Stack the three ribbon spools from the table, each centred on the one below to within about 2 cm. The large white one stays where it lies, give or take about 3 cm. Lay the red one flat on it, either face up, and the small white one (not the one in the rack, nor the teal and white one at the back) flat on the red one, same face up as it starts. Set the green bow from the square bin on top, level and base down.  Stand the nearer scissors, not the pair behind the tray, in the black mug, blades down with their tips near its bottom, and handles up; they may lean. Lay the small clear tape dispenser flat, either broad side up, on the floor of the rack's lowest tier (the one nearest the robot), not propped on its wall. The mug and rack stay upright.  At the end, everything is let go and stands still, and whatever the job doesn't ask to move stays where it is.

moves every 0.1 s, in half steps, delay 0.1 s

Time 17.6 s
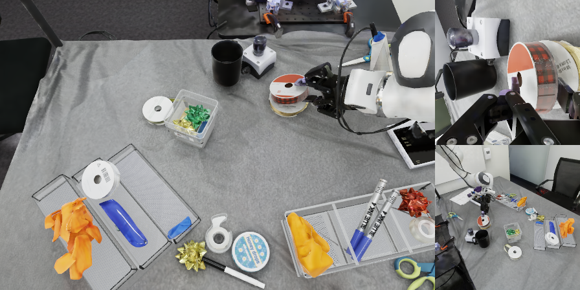C563 R551641360446563556545578456045e580512406

R524506465
R525486467
R520478473
R516478478
R511488487
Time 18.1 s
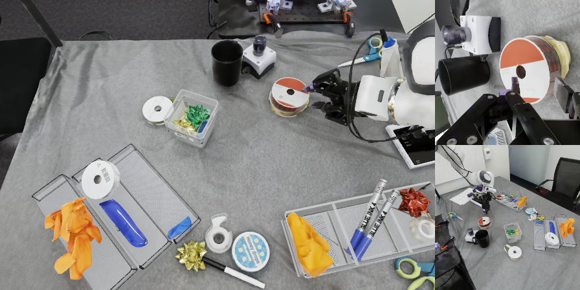C563 R555639355447564556545577455045e581514405

R505496494
R503502498
R502504499
R502504499
R499504498
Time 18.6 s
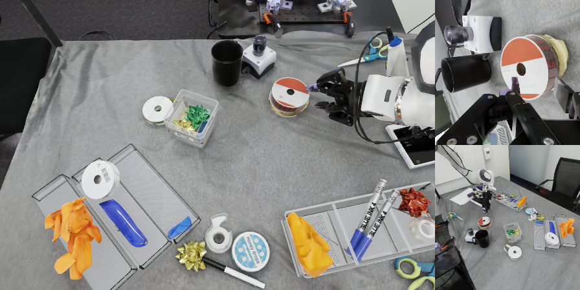C563 R556638354447564556545577455045e582514405

R496506498
R496506498
R496504498
R498504497
hold
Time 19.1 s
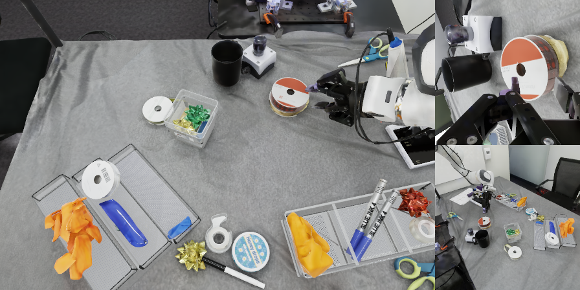C563 R556638354446563556544578455045e583515405

hold
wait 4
R502486499
R503474498
R497450482496500501500
R492430471491500501500
